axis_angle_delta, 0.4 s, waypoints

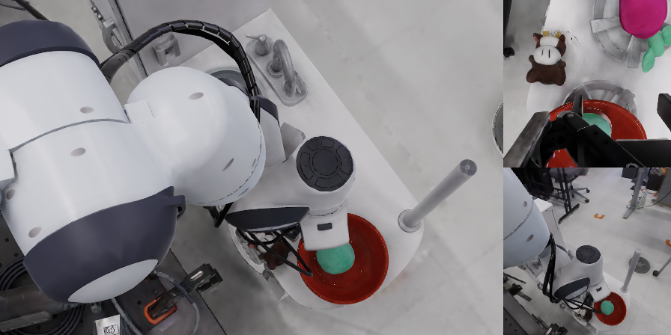R 570 -90 122, 5 1 -100, 93 37 5, 73. Camera 373 -220 1232, 13 21 -97, 85 -53 0

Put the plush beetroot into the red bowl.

position: 0.4 7.6 -1.8; rotation: -0.07 0.10 0.99 19.4
